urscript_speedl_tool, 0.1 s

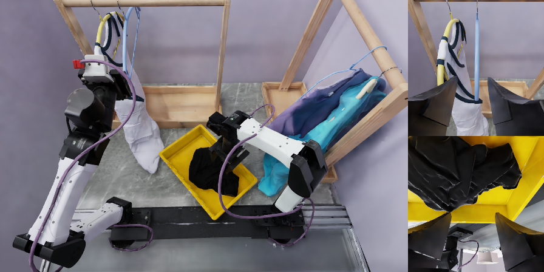R 77 814 359, 1 100 -2, 70 -2 -71, 73. L -261 467 494, -3 -14 99, 100 0 3, 50. Camera 952, 1 86 52, 100 -1 0

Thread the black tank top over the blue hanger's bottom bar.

speedl(in_tool([0.013, 0.010, 0.073, 0.04, 0.01, 0.01]), a=5) # right
rq_move(40) # right
speedl(in_tool([-0.004, 0.010, 0.106, 0.00, 0.00, 0.00]), a=5) # left
rq_move(108) # left
